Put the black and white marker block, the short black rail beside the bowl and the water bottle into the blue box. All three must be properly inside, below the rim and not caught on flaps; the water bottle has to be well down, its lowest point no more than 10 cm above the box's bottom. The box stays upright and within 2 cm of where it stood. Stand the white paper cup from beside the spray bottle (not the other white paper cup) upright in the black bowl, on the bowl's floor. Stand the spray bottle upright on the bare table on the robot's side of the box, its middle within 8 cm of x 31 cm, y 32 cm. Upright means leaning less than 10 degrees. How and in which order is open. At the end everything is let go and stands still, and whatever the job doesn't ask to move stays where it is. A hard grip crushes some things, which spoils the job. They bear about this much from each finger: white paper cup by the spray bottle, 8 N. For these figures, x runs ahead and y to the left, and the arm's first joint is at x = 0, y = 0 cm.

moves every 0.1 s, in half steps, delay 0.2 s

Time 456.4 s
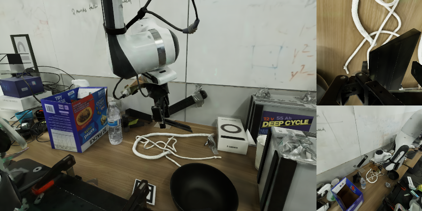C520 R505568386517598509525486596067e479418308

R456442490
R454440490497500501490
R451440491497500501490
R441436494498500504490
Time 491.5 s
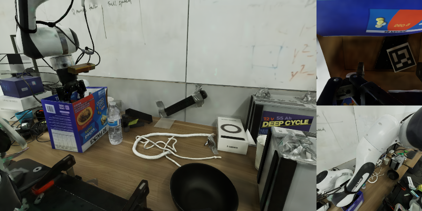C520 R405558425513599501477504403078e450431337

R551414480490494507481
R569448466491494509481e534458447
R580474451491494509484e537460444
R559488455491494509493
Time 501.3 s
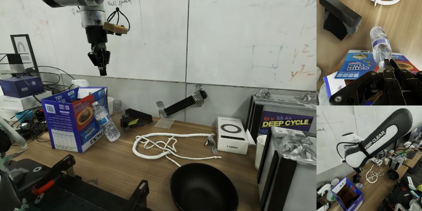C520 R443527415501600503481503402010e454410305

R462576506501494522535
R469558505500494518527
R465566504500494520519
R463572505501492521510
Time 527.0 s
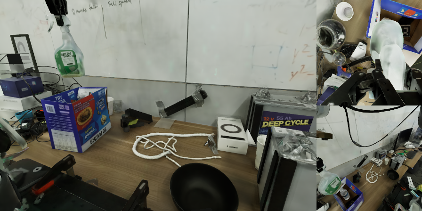C520 R399475434495599515508515401029e449414314

R521488426512496497490
R522488420512496497490
R522488439514498493490
R524488439515498492490
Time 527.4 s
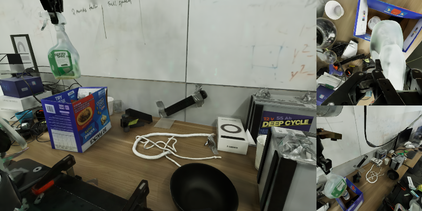C520 R401475422493599513508513401029e442408299

R523488436514498493490
R525488428513496495490
R519488445513496495490
R518488438511496496490
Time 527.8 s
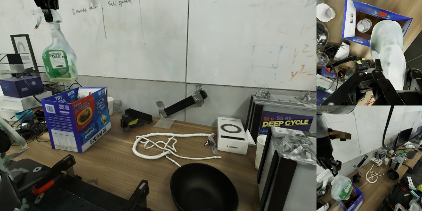C520 R404475410496599513507513401029e431406284

R515492430508494497490
R515494416505494498490
R511494434505494498490
R510496432505494498490
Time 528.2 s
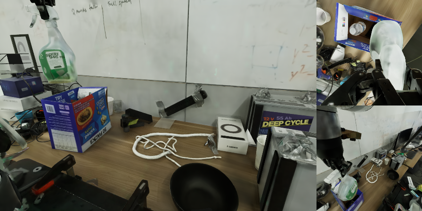C520 R407475400497599513507513401029e424407271

R511498425505494498490
R512500417504494497490
R510500436505494498490e485524424
R509512438507494499490e487526423
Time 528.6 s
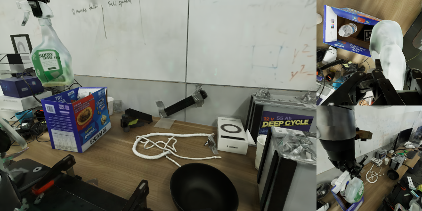C520 R410475388498599512507512401029e421410260

R508526435507492499490
R512538428504492500490
R509530449506494501490
R508542460507494499490
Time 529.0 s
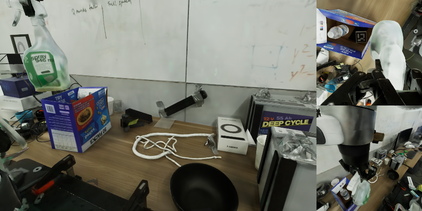C520 R411478377499599511507511401029e420413250

R508556468509494500490
R508568473509494500490
R510580489512494499490e506514468
R509588504512494499490e512504484
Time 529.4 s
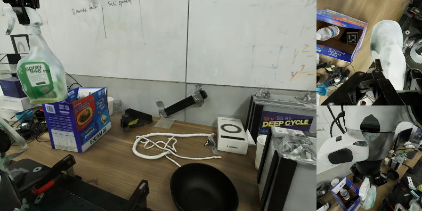C520 R413486369498600509507509401029e420416243

R507592514512494499490
R502568519511494501490
R496568522509494500490
R492574527509494500490
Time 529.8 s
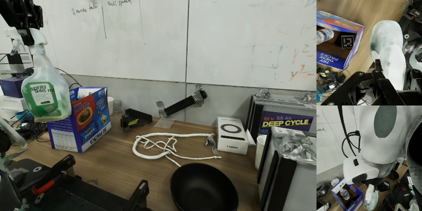C520 R415499366499600510507510401029e421416241

R488586530509492500490
R489570528509492500490e512480536
R487574527508492502490e515476544
R485576528508492502490
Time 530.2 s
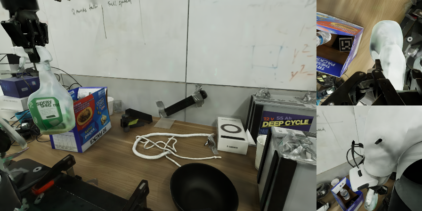C520 R416511367499599511507511401029e422414244

R484588530508494502490
R483570527506494501490
R481574526506494501490
R481576531506496501490
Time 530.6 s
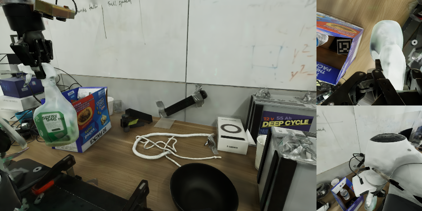C520 R415522367499599511508511401029e424411250

R483584532509496500490
R483586532506498501490e519474606
R484580530506498501490e522478608
R484568530
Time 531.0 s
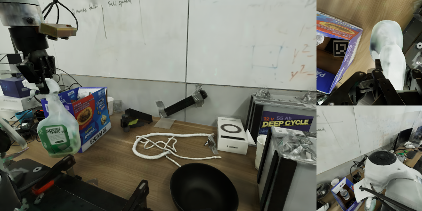C520 R414534369499599511509512401029e426408260

R484552530506498501490
R485540528507498499490
R485532526507496499490
R486520525508496497490
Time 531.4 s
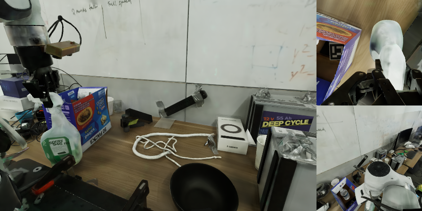C520 R414543369498599511508511401029e429406271

R487516523508496497490
R487514523510496498490
R487512523509496500490
R488514521509496500490
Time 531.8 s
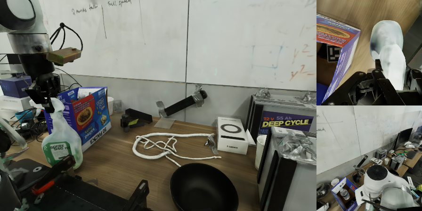C520 R414547370498599510508510401029e430405277

R490516522507496499490
R489514519508496497490
R488508521510496498490
R486502520509494500490
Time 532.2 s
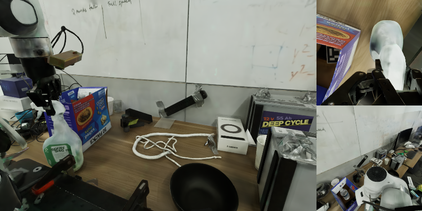C520 R414550370498599510508510401029e431405280

R486498520509494500490
R486496520510494498490
R488496521510494498490
R490496517507496499490
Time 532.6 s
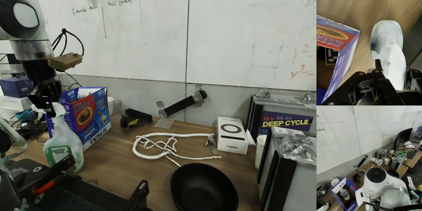C520 R414550370498599511508511401029e431405282

R493498510
R497498505
R498500504
hold
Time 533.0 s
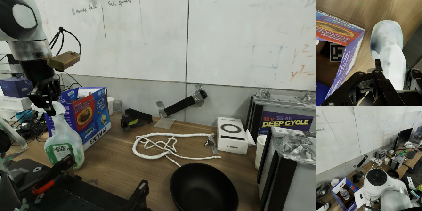C520 R412550372499599514510514401029e431405282

hold
hold
hold
hold
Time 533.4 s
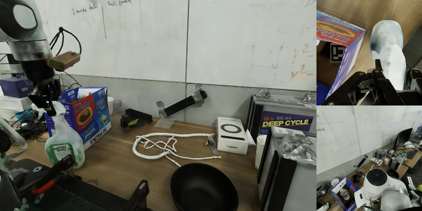C520 R412550373498599514510514401029e431405283

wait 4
R500500500500500500523
R500500500500500500523
R500500500500500500523
R502500496500500500516
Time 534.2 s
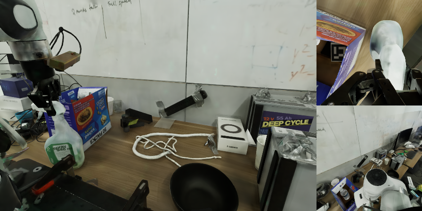C520 R412550373498599514510514402036e431405283

R504504491498500499508
R505506489
R505506489
R505506489
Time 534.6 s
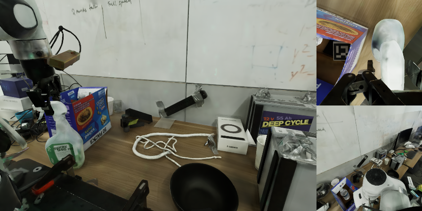C520 R412549374498599515510515402052e431405283

R504504491
R503502495
hold
hold
hold
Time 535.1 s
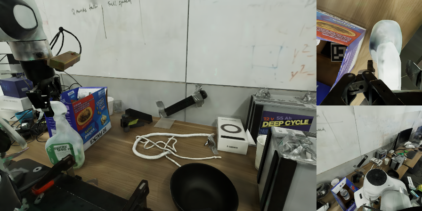C520 R412550373498599514510514401052e431405282

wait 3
R501456494
R501412487
R500376496502496501500
R500352509506492501500
R502372534508486502480
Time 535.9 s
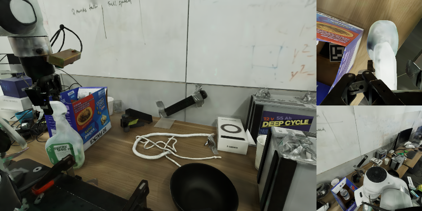C520 R413544371498599512508512401052e430406275

R506402554507482503480e510502469
R507432570504478506482e526492525
R507464556499482506491
R507476565497480507500
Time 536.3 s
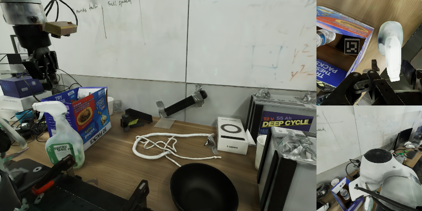C520 R414525378498598518514518403032e428407263

R506482576497478507500
R507480589497474507500
R506486576497480507500
R510490582497480507500
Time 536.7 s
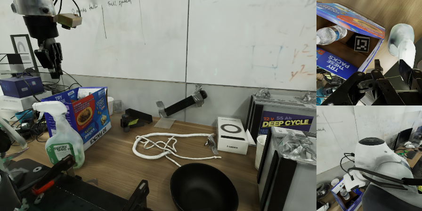C520 R415520387494598520522520405031e431406268

R512490587497478505500
R512488596499476506500
R511494580497480505500
R511498585497478505500
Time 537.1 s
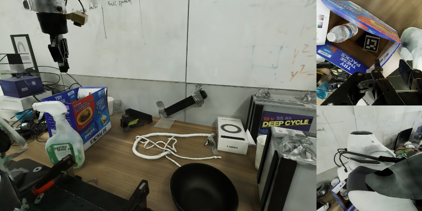C520 R416516398491597521529522407031e435405277

R512500592499478506500
R514500602501476507500
R512504583499480506500
R514510588499480506500
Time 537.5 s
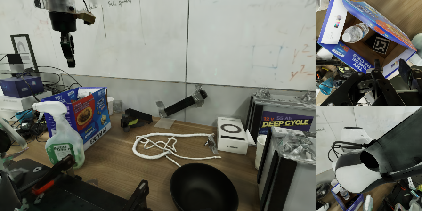C520 R417514409487597522537525410031e439405286

R514514593500478504500
R515514604502476505500
R513516586500480504500
R514524588499480506500
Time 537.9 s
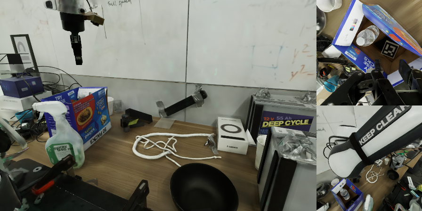C520 R419513421484596523544528415031e443407296

R517530592501478507500
R516532602502476505500
R516532585502480505500
R515540586502482505500
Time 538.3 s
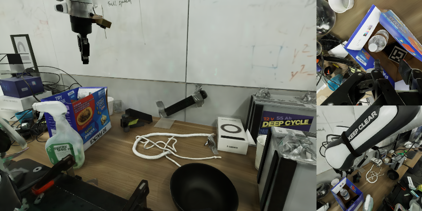C520 R420514432481595524551530420031e448410306

R516546589502480505500
R518552599504480506500
R515546582502484505500
R516556583502484505500
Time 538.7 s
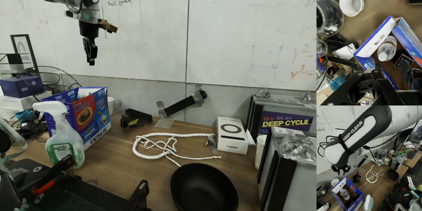C520 R422516443477594525557533425031e452415316

R516564585503482504500
R515572591503480504500
R512564574503484504500
R510572573503486504500
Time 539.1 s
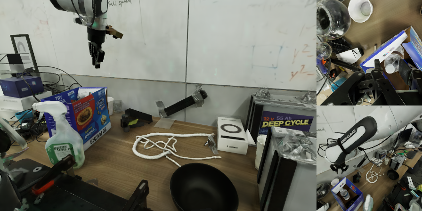C520 R423522453474593525561536429031e456422326

R510580573503486504500
R512588578504486502500
R512578565504488502500
R512586565504488502500
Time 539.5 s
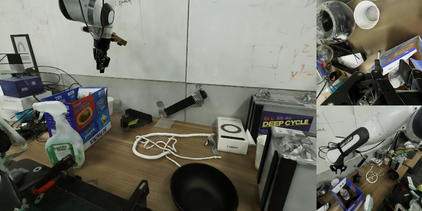C520 R424529462472592525564538434031e459430334

R512592565504488502500
R512600568504488502500
R511588556504492502500
R512596554504492502500
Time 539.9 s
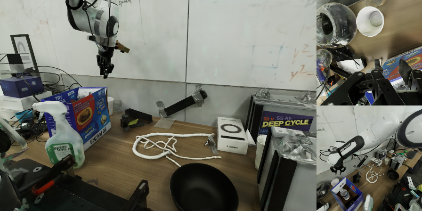C520 R425538469470592525567540437031e460439341

R513602552504492500500
R513606552504492500500
R511596547504494500500e509598542
R511592543504494500500e509594537
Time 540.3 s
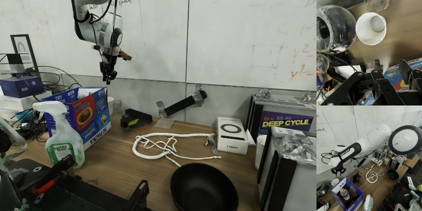C520 R426548475468591525569541440031e461449347

R509582537
R509574533
R508568530
R506562525
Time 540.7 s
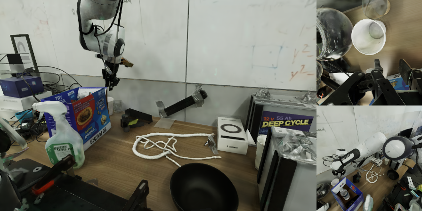C520 R426557479468591525570541441031e461458351

R506556520
R506554516502496501500
R507552514
R507552512
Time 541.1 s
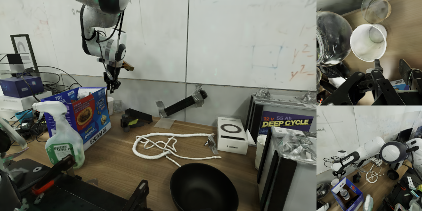C520 R426561481468591526570542442031e461463353

R508552511
R509548509
R509544504
R510540502
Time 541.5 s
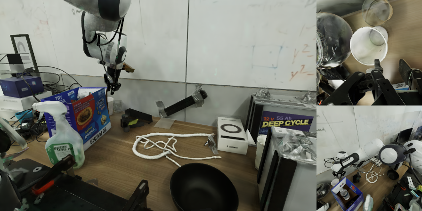C520 R426563483467591527570542442031e460466354

R509536500
R509534500
R508534497
R508532497
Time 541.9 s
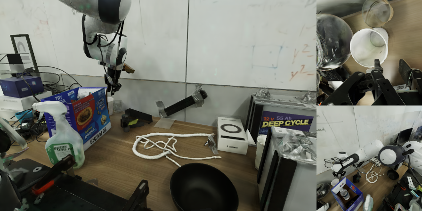C520 R426564484467591527570542443031e460467354

R505524498
R504512500
hold
R502494501
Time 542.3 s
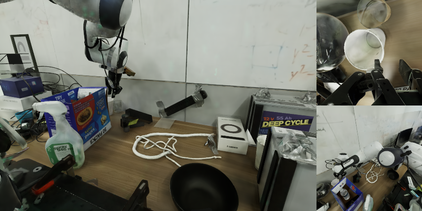C520 R427569483467591526571542443031e460470355

R500494500
R499496497
R497498496
R500500496
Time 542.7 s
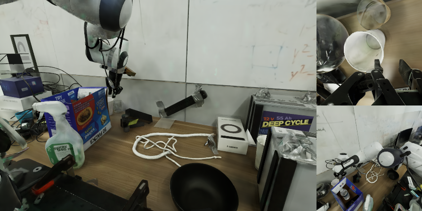C520 R427568484467591526571542443031e460470355

R500500496
R502500496
R502500496
R502500496
R495516502
R487532505
R481548513
R475558519
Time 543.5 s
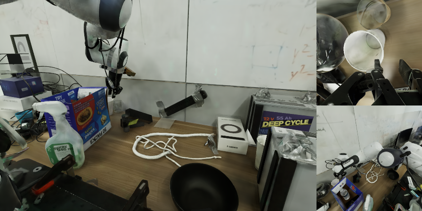C520 R427569483467591525571541443031e459472355

R477560527
R480556528
R487548527
R495532524
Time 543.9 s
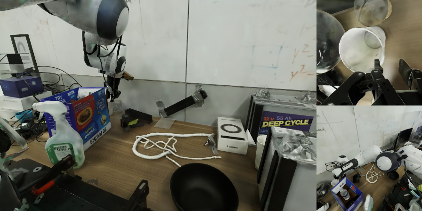C520 R423577484467591524572541443031e457477356

R498526523
R499522522
R498522519
R496524518
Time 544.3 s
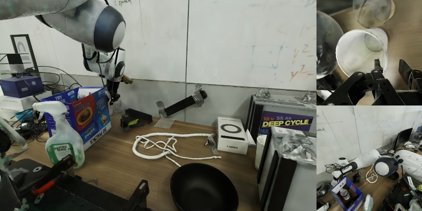C520 R422581486467591525571541443031e454483357

R495526515
R495528515
R498522514
R501516512
